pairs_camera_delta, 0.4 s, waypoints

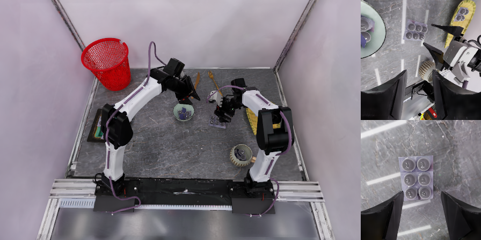R 215 -26 1035, -49 28 82, 26 -86 44, 62. L 65 -96 934, 61 18 77, 75 -45 -49, 40. Camera 956, -4 -49 -87

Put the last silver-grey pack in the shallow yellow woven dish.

R: position x=-7 y=+7 z=-1 rotation rx=-1.8 ry=-2.3 rz=-0.8 grip=+1 | L: position x=+5 y=+0 z=+2 rotation rx=+0.1 ry=+0.8 rz=+0.3 grip=+1
